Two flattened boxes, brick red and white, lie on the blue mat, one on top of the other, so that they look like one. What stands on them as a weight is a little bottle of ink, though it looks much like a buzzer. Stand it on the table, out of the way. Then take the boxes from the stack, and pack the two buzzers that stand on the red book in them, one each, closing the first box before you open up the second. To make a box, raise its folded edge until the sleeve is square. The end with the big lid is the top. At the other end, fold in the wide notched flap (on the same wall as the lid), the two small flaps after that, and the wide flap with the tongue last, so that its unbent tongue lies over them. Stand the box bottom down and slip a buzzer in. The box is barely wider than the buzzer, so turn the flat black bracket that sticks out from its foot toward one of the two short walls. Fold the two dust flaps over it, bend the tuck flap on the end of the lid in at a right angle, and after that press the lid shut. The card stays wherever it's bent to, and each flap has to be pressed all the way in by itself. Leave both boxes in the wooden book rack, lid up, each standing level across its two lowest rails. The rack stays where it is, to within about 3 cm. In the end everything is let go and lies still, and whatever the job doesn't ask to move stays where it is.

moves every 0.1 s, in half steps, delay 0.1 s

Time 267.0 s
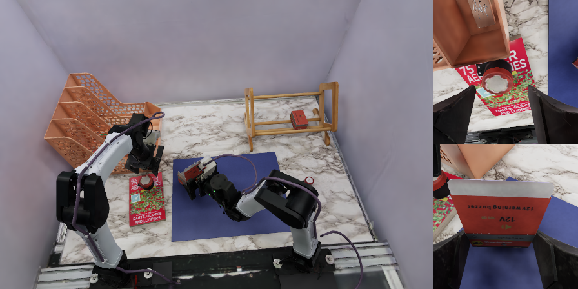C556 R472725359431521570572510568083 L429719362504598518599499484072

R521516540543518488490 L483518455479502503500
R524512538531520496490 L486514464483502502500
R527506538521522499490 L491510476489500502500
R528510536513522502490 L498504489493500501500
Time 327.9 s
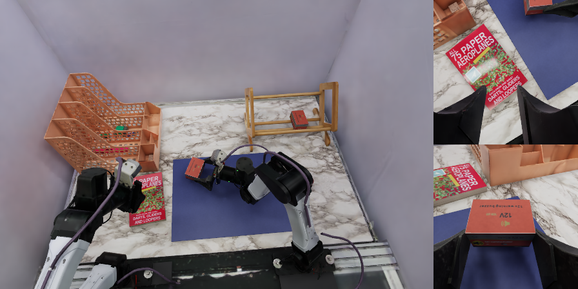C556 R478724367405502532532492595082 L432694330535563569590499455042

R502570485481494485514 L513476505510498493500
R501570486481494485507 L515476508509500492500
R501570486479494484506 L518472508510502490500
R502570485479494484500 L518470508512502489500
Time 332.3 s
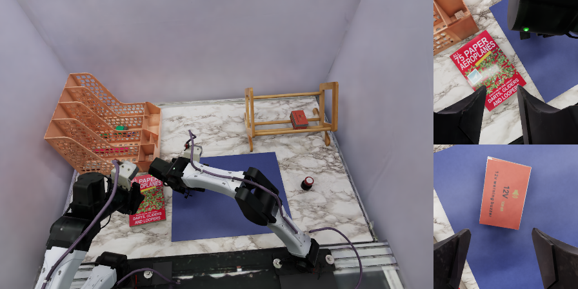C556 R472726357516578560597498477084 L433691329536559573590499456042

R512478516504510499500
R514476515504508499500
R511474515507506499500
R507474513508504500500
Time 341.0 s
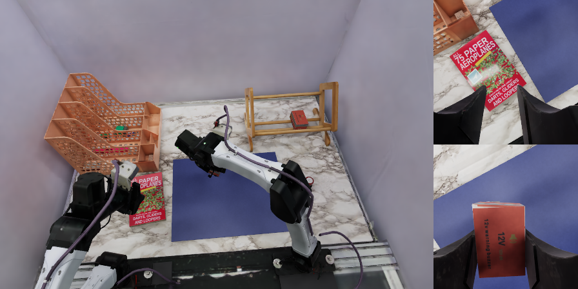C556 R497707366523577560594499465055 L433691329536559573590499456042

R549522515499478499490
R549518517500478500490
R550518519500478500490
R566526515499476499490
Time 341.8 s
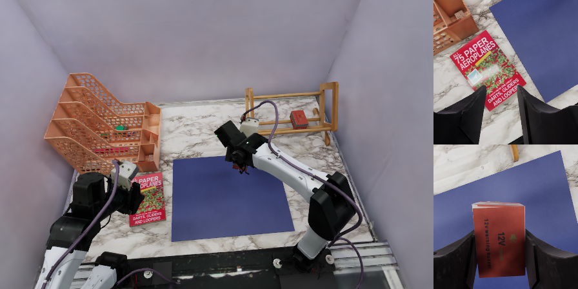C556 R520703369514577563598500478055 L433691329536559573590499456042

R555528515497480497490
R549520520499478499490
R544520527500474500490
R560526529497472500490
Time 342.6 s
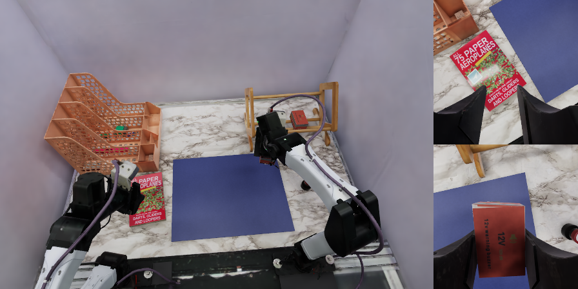C556 R543701374507577563599499490055 L433691329536559573590499456042

R539518560501478501490
R533516571501478501490
R525514583500474503490
R532514596500474503490
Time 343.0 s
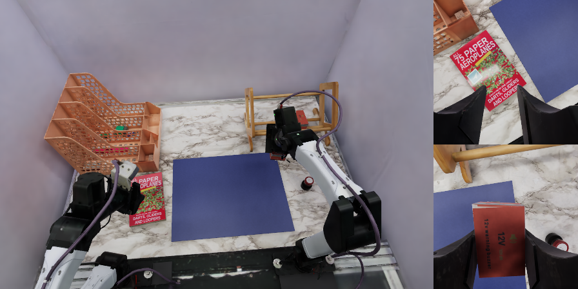C556 R553700379504578563600498496055 L433691329536559573590499456042

R528518583500480503490
R524524582499480501490
R519524586497478503490
R525524597496478504490
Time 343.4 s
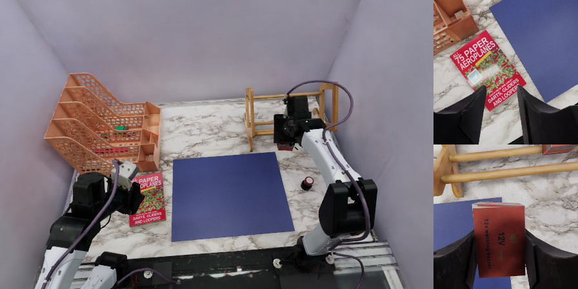C556 R561699389501578563600498501055 L433691329536559573590499456042

R519532603494482503490
R505538602494484503490
R487542604494486503490
R481542580494488505490
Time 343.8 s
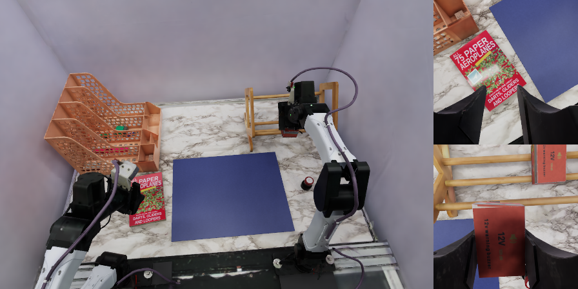C556 R565697403499578563600498505055 L433691329536559573590499456042

R477544581496490504490
R474546578493492504490
R473544588496492504490
R471550584496492504490
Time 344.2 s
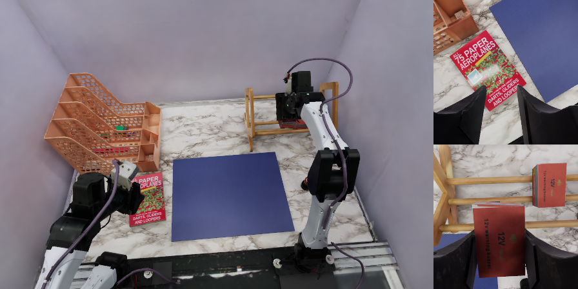C556 R565697414498577563600498506055 L433691329536559573590499456042

R474556551493494504490
R477562537497494503490
R479564533503494503490
R480566537506494503490
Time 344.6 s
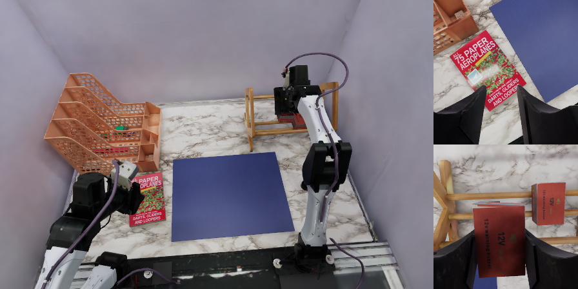C556 R565699421498578563600498506055 L433691329536559573590499456042

R479572539507494505490
R479568539508494503490
R482566539510494505490
R482562539510494505490
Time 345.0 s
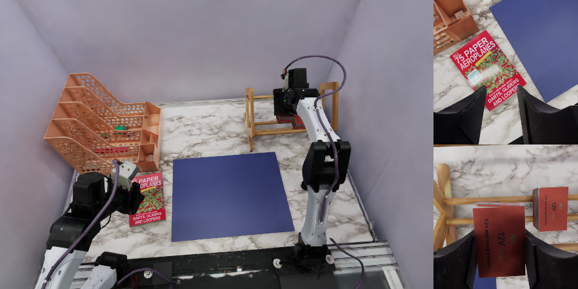C556 R565702423498576565600498506055 L433691329536559573590499456042

R482558539511494503490
R482552536510494505490
R483550532508494503490
R482546528506494503490
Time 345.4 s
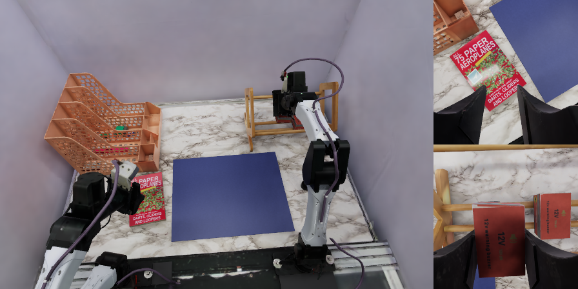C556 R565705425498574568600498506055 L433691329536559573590499456042

R481546523503494503490
R482546519501494504490
R482548519500494503490
R482548519500494503490
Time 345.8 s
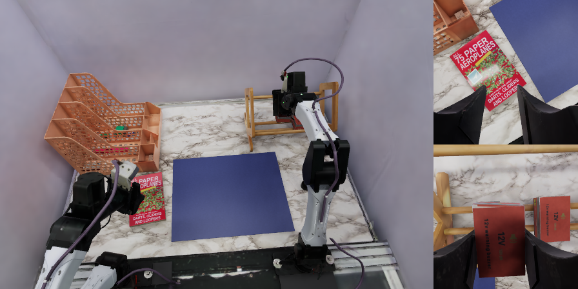C556 R565704426498573569600498506055 L433691329536559573590499456042

R484546518500494503490
R485542514500494503490
R487528509
R490506507
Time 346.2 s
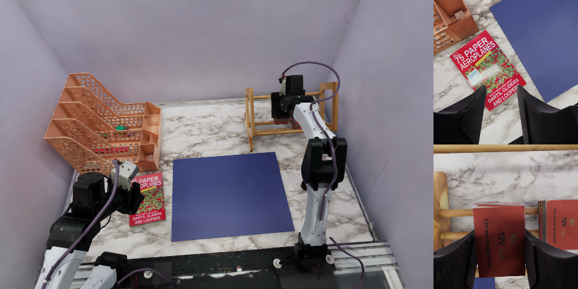C556 R564711427496573568600499507055 L433691329536559573590499456042

R494488508
R498484504
R501488501
R504490499
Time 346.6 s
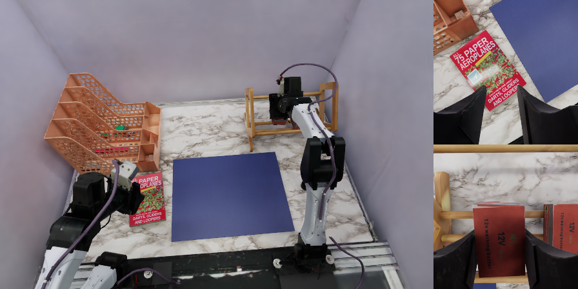C556 R562712428494572569600499509055 L433691329536559573590499456042

R503490497
R503490497
R503490497
R503490497
R501490499
R503492497
R503492497
R503492497
R501492499
R501492499
R503492497
R503518497494502500490
R503540497490502498490
R500542497489500500490
R500556500489500500490
R501568501486500499490
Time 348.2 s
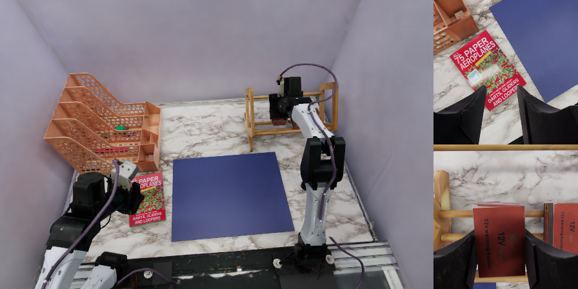C556 R562712428494573568600499509055 L433691329536559573590499456042

R500572503486500499490
R501580501483500499490
R500578500483500499490
R500568500486500499490
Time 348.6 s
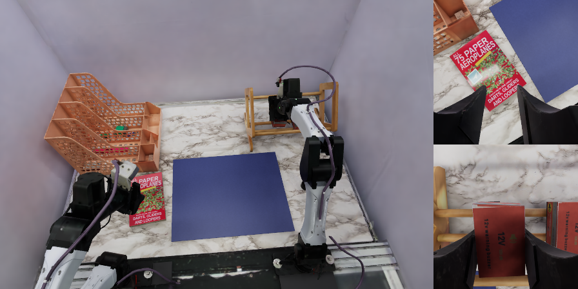C556 R562716427494575566600499509055 L433691329536559573590499456042

R500562500489500500490
R501558501489500500490
R501558501489500500490
R500558503489500500490
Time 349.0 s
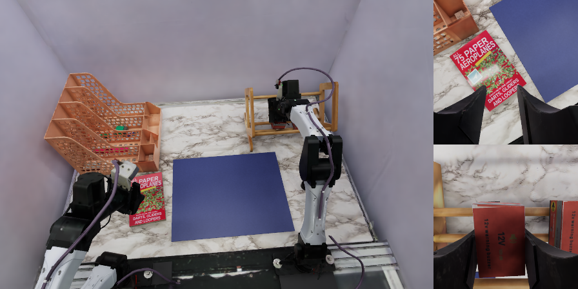C556 R562718427494576564600500509055 L433691329536559573590499456042

R499556501489500500490
R500550503492500500514
R500546503492500500500
R501544501492500500500
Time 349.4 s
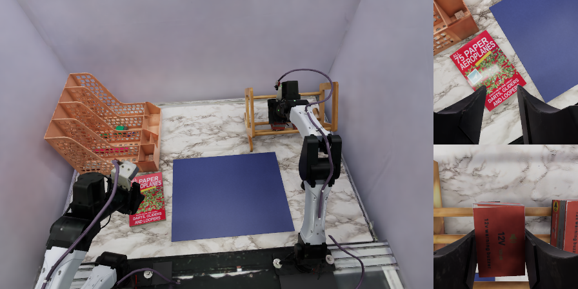C556 R562720427494577563600500509061 L433691329536559573590499456042

R500544503492500500492
R500540503493500498491
R500528503494500500493
R501508501
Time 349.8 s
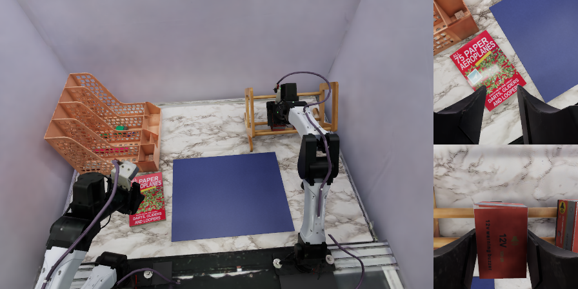C556 R562725427495580560600500509060 L433691329536559573590499456042

R501492504
R500486503
R500490500503500500510
R500494497500500500510
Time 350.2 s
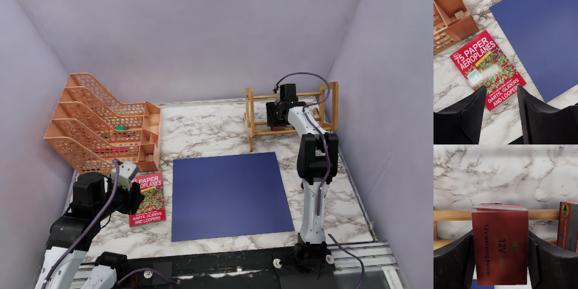C556 R562726427495580560600500509060 L433691329536559573590499456042

R500496497500500500508
R500496497
R500496497
R500496497
R500490497
R499484499503500500500
R499486499
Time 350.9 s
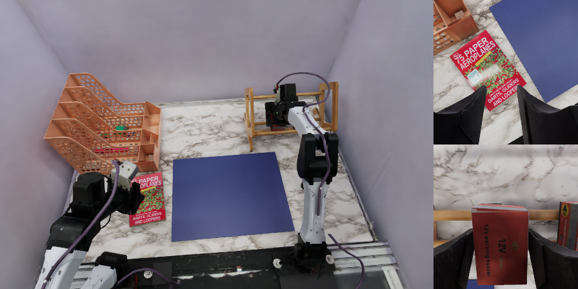C556 R562726427495580560600500509069 L433691329536559573590499456042

R500486500
R501484499
R501484499
R500484500
R500484500
R500484500
R500486500
R500488500
R500496500
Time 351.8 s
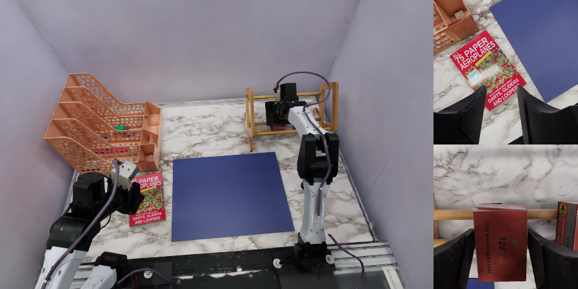C556 R562724427495579561600500509069 L433691329536559573590499456042

R500504497
R500510497
R500510497
R501510499
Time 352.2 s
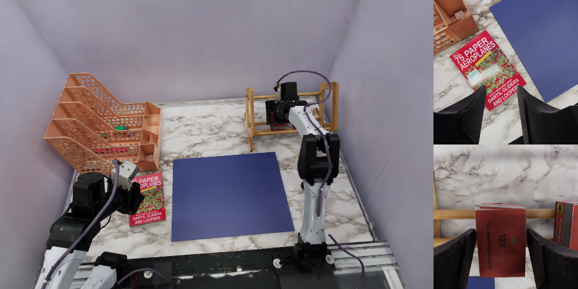C556 R562723427495579562600500509069 L433691329536559573590499456042

R500506500
R500506500
R499504501
R500504500
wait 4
R504498502500512497500
R506496500500522497500
R506496500500522497500
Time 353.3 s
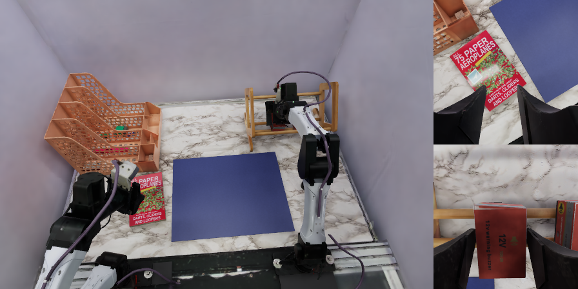C556 R563724427496579562600499508069 L433691329536559573590499456042

R501496501500516497500
R497496500500510500500
R497496500500508500500
R499496501
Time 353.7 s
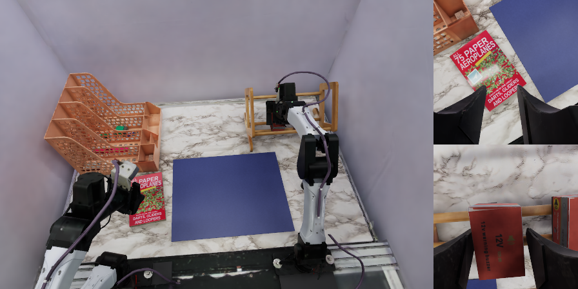C556 R563724427500579562600498502069 L433691329536559573590499456042

R497496500
R494498500500502503477
R492500500500498503477
R493500501500496503483
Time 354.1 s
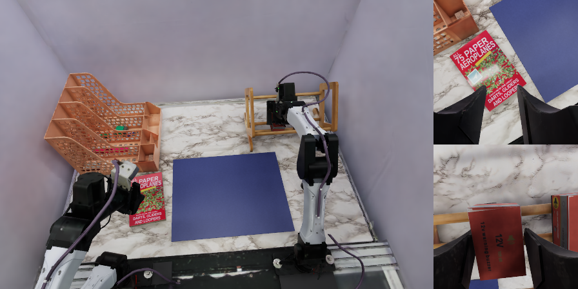C556 R563724427502579562600498500059 L433691329536559573590499456042

R494500500500496503491
R496500501500496503492
R496500501500496503492
R496500501
R496500501
R496500501500498503514
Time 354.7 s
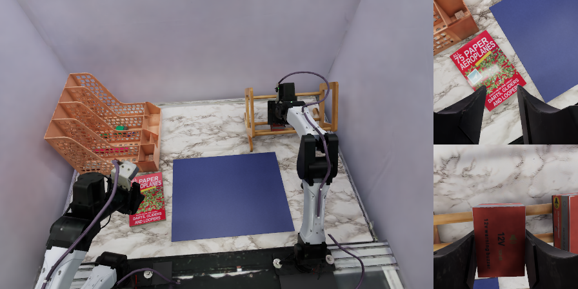C556 R563724427501579562600498500055 L433691329536559573590499456042

hold
hold
R500500500500500500492
R501500501500500500491
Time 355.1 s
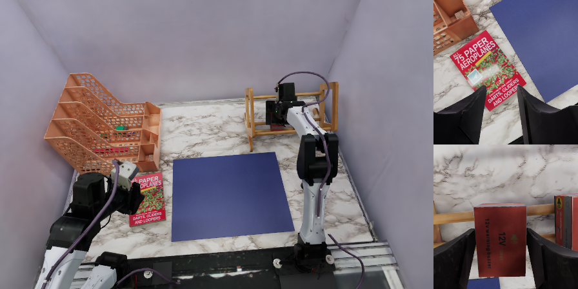C556 R562724427500579562600499501067 L433691329536559573590499456042

R501500501500500500493
hold
hold
hold
R501500501500500500512
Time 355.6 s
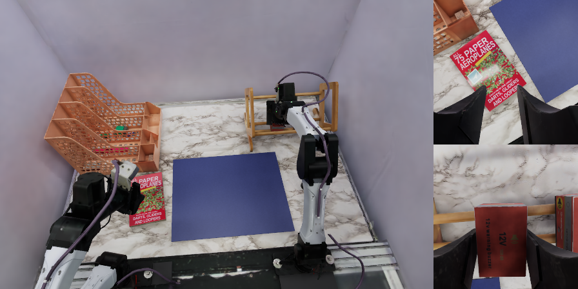C556 R562724427500579562600500501059 L433691329536559573590499456042

R501500501500500500512
R501500501500500500510
hold
hold
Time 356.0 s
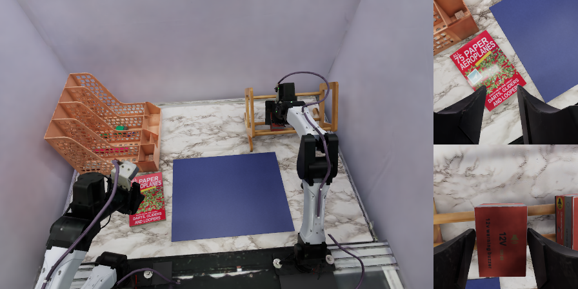C556 R562724427500579562600500501071 L433691329536559573590499456042

hold
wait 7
R501474480
R502446460497500500500
R502424449
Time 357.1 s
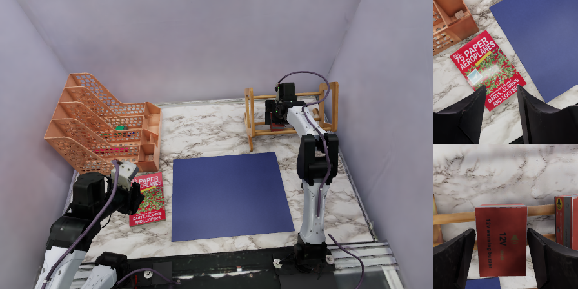C556 R562723427500579561600500501071 L433691329536559573590499456042

R501402442
R506392429503496500500
R510400417500492500500
R518418393496490498500
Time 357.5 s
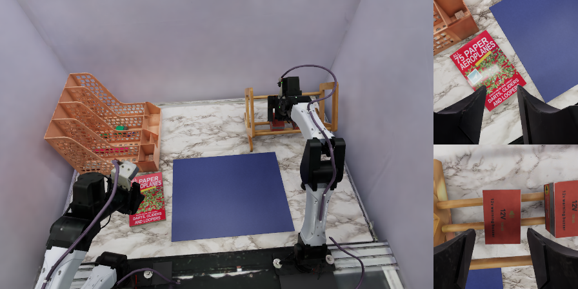C556 R562710421499578563600500501071 L433691329536559573590499456042

R522434379493486498500
R520448378493488498500
R516450385494490497500
R507472420496494498500
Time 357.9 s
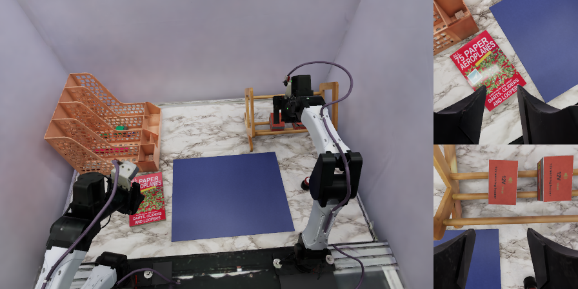C556 R564696407496577564600500507071 L433691329536559573590499456042

R503494448493496498500
R503516470492496500500
R504530477489498500500
R504530480490498498500
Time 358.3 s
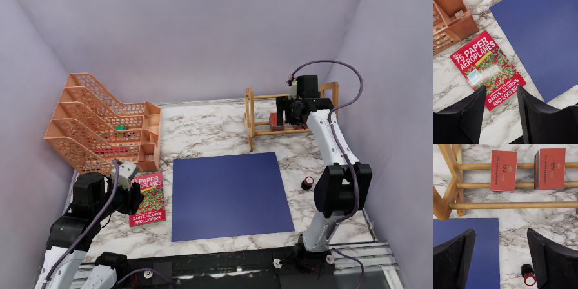C556 R564690401495576565600500509071 L433691329536559573590499456042

R505528482490498498500
R505524485493500498500
R505512490
R504504496
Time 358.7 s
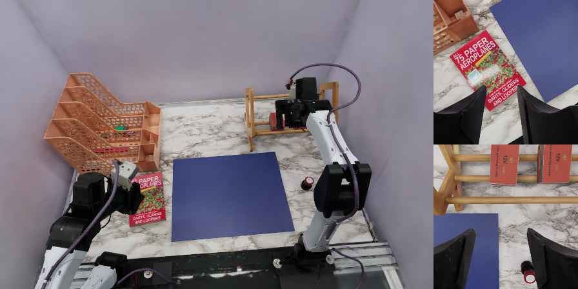C556 R564694399494579561600500510071 L433691329536559573590499456042

R503494500
R504490502
R503488503
R503488503
R500490503
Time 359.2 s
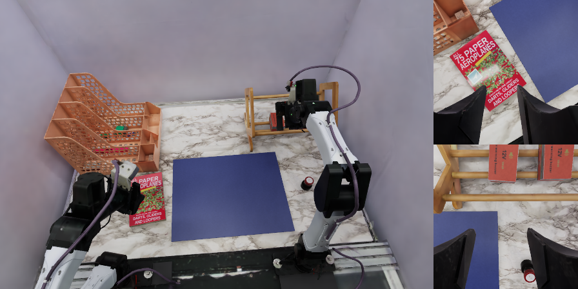C556 R564695399495580560600500509071 L433691329536559573590499456042

R500492503
R500494503
R500496503
hold
